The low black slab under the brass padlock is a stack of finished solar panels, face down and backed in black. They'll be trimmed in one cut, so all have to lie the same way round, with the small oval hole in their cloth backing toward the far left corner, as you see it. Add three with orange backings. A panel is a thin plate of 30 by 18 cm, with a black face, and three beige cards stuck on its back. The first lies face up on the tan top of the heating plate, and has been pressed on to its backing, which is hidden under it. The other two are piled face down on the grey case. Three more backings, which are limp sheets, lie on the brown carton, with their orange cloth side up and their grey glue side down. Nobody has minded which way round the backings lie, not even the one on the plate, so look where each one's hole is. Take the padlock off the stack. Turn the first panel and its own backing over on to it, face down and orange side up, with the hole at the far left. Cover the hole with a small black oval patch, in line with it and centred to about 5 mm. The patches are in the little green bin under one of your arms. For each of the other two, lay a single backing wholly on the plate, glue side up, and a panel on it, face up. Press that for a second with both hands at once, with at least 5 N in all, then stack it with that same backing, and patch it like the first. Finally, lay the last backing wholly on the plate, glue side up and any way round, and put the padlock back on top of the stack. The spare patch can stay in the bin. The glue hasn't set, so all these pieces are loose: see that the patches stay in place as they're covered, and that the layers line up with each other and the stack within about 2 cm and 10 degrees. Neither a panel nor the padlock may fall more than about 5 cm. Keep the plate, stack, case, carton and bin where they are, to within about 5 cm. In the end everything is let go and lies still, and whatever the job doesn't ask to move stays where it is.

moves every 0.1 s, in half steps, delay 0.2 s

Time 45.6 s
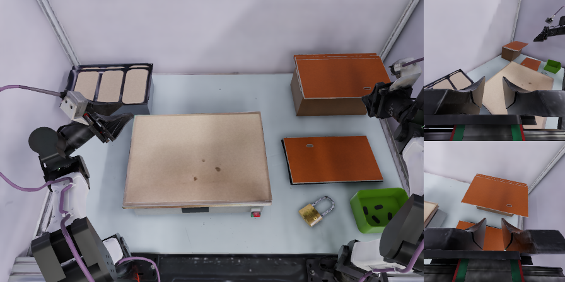C557 R607670393480529594597494523037 L441655373571486569569500428042

R500486508506502501500
R501488506
R501492504
R501496504
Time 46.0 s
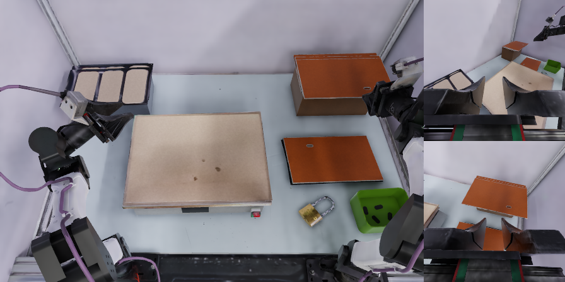C557 R607669394480527594597494523037 L441655373571486569569500428042

hold
hold
hold
hold
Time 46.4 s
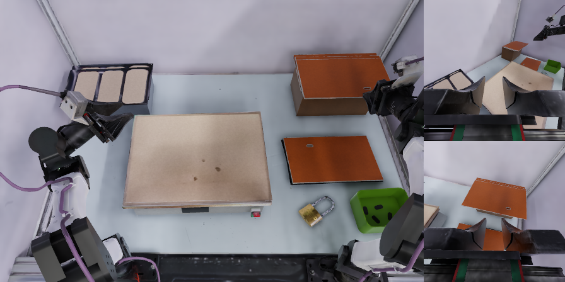C557 R607668395480526595597494522037 L441655373571486569569500428042

R498510502507496487500
R497518505514492472500
R494528507520488461500
R495540505521486455500
R493536505524484450500
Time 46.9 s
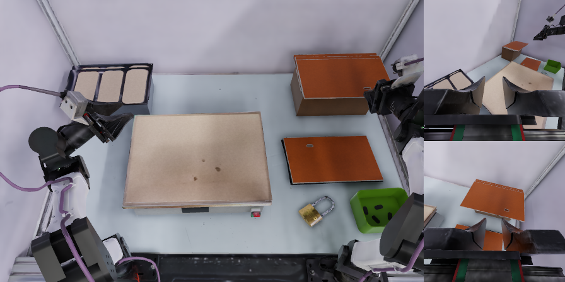C557 R608668395480523595597488523037 L441655373571486569569500428042

R493528507527482448500
R490526508527480446500
R488530508527480446500
R486532507527480446500
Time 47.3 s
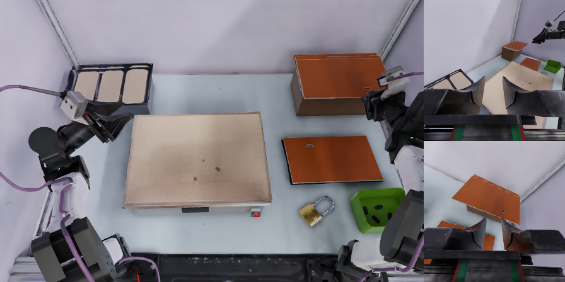C557 R608673397479516596589464526037 L441655373571486569569500428042

R485532505527480446500
R485530505527480446500
R485528505527480446500
R483530503527480446500
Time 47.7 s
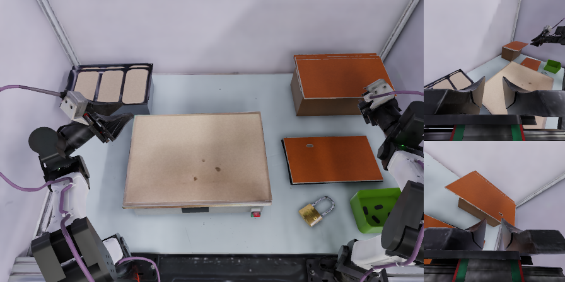C557 R608677398474511596576441527037 L441655373571486569569500428042

R483530503527480446500
R484532501527480448500
R484530501527480448500
R482532498527480448500
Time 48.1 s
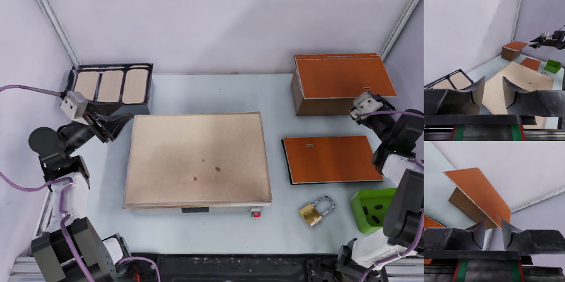C557 R607681400469506595561425525037 L441655373571486569569500428042

R480532496525480446500
R483532494525480446500
R485532495525482448500
R489534494525482448500
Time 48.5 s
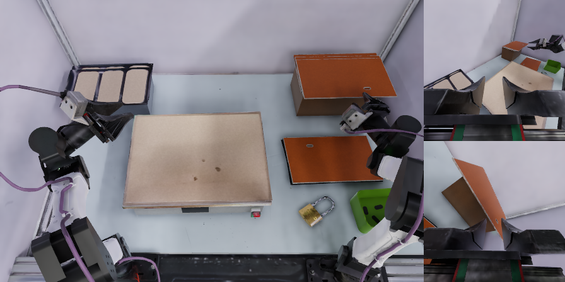C557 R605685402461502592537409518037 L441655373571486569569500428042

R491538494524482450500
R491536496522484453500
R490530498520486459500
R491518506517490469500
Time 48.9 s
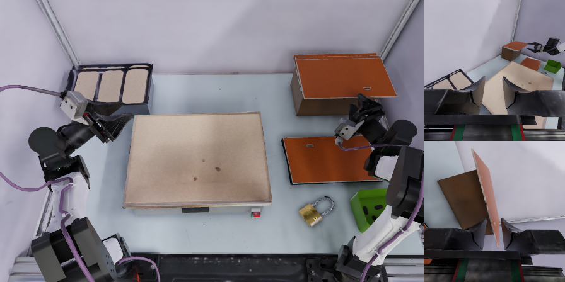C557 R604689404454502589515401509037 L441655373571486569569500428042

R495508513513492476500
R498502520509494484500
R496502520504496489500
R493508517501496494500
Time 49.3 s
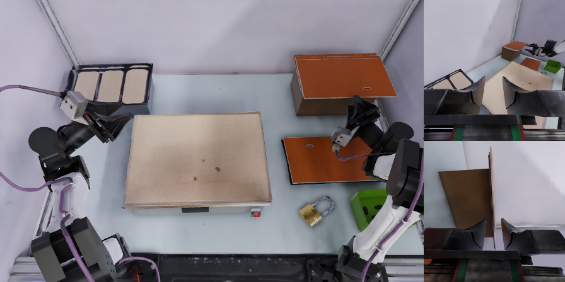C557 R604691406451501587502400502037 L441655373571486569569500428042

R493512515
R495516515
R493516517
R493516513494500499500
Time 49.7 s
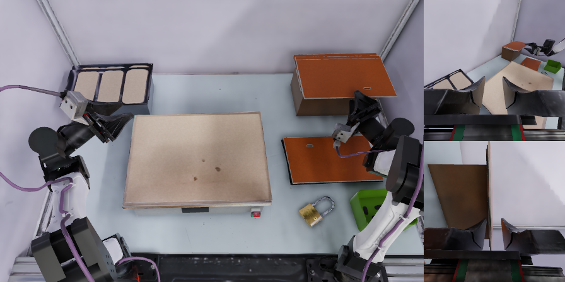C557 R605690409450500587500400499037 L441655373571486569569500428042

R494518507494500501500
R496522501492500500500
R498524500491500502500
R498524500491500502500
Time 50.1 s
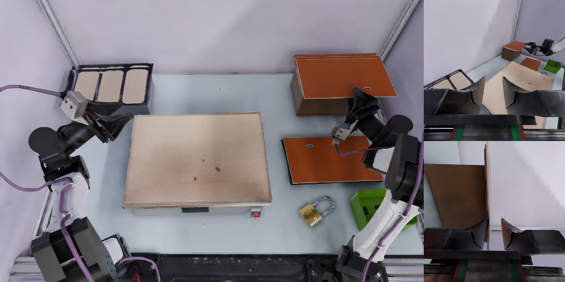C557 R604689411450499586499400498037 L441655373571486569569500428042

R498524500491500502500
R498522500491500502500
R498518500492500500500
R498512500
R498508500
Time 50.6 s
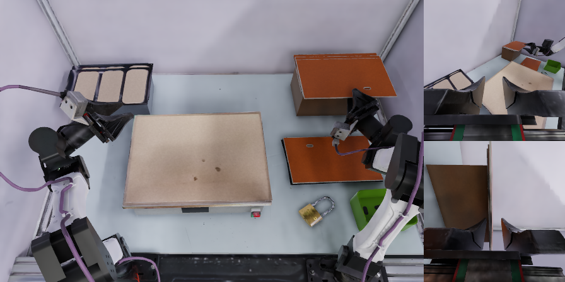C557 R604690411450501586499400500037 L441655373571486569569500428042

hold
hold
R500496498
R500494498
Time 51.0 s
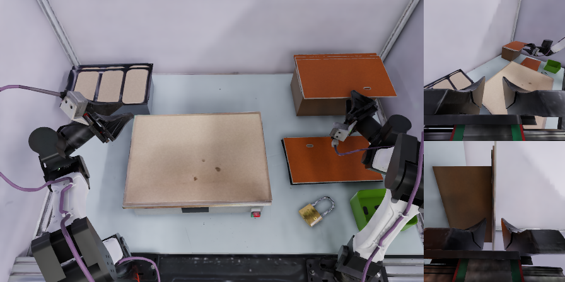C557 R604692411449503586499400503037 L441655373571486569569500428042

R500496498
R500496498
R500496498
R500496498
R500496498
R500496498
R500496498
R500496498
R500496498
R500496498
R498496498
R500496500
R500494500
R500494500
R500494500
R500494500502500500463
R500494500502500500463
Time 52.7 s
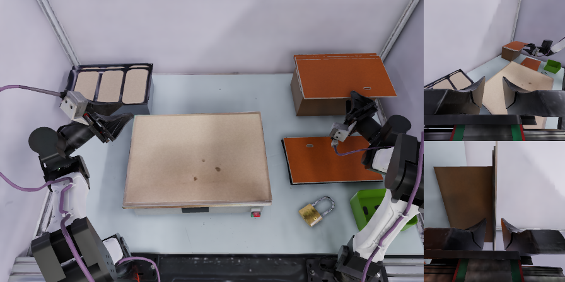C557 R604693411449503586499400503037 L441655373571486569569500428042

R500494500502500500475
R500504500
R500506500
R500506500
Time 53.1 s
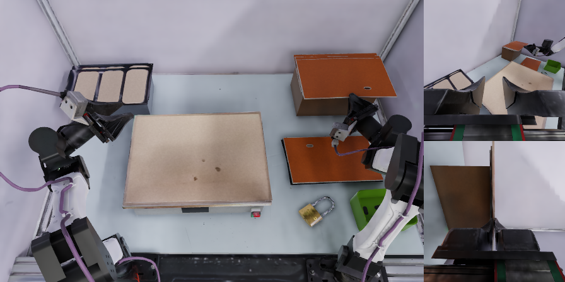C557 R603691410449502586498400501003 L441655373571486569569500428042

R500506500
R500504500
R500504500
R500504500
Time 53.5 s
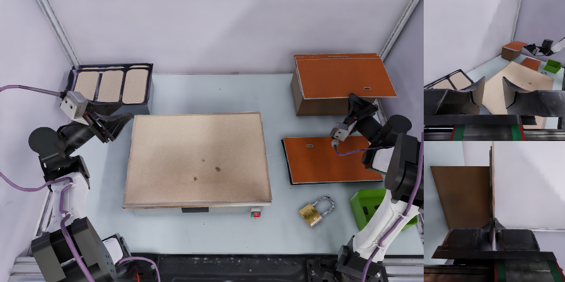C557 R603691410449502586499400502003 L441655373571486569569500428042

R500504500 L514500503487506495500
R500504500 L525502505473512491500
R500480500 L537502508462516488500
R500454500 L545502507456520487500
R495426497 L546510505452520484500
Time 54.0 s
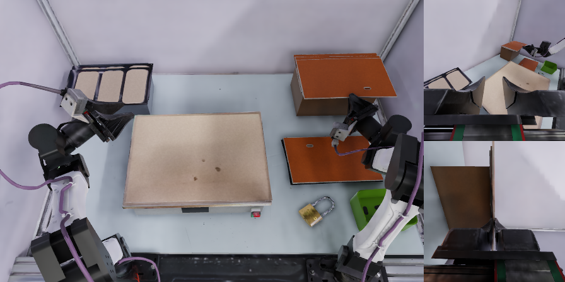C557 R603691410449502586499400502003 L443654374573489567567492426042

R491402494502496498497 L544520505448520483500
R473402482502490498497 L544524507446520483500
R457414473502482498497 L542520504448520483500
R455444472500482500497 L534512503462516488500
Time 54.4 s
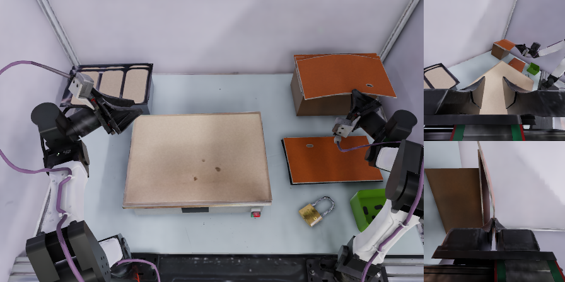C557 R603681409450502586499400502003 L450655375578497562559471424042

R440464463498476500497 L531510498466516489500
R431482456496472501497 L531508496467516489500
R421490445494468501497 L533504498468516487500
R415488438496466499497 L535502497466518487500
